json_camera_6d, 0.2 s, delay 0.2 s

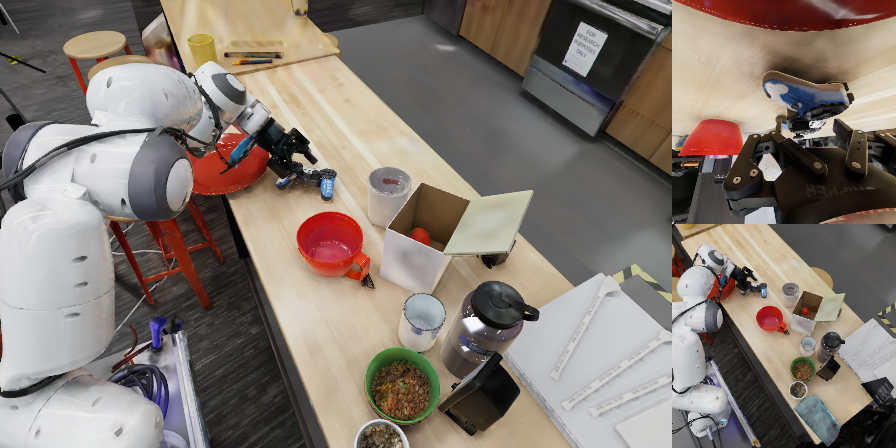R -68 -133 999, 70 63 34, 33 -70 63, 79. Camera 697, 0 -66 -75
{"arm": {"position": [-0.068, -0.133, 0.999], "rotation": [-0.634, 0.332, 0.699, 0.330, -0.701, 0.632], "gripper": 0.079}}

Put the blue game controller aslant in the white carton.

{"arm": {"position": [-0.062, -0.123, 1.001], "rotation": [-0.633, 0.328, 0.702, 0.336, -0.700, 0.630], "gripper": 0.079}}
